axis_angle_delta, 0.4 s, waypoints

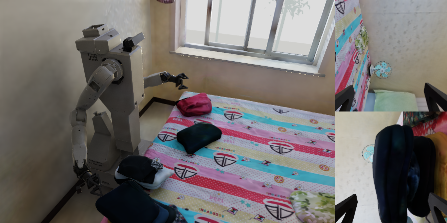R 185 -675 147, 92 -38 -12, -11 4 -99, 89. L 415 321 404, 97 -26 1, -1 0 100, 84. Camera 889 -1452 1375, -28 78 -56, 94 34 0

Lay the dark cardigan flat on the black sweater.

right position: 6.6 -0.8 -0.5; rotation: -0.27 -0.96 -0.06 3.5; gripper: 8.9
left position: 0.0 0.0 0.0; rotation: -0.36 0.79 -0.50 0.3; gripper: 8.4
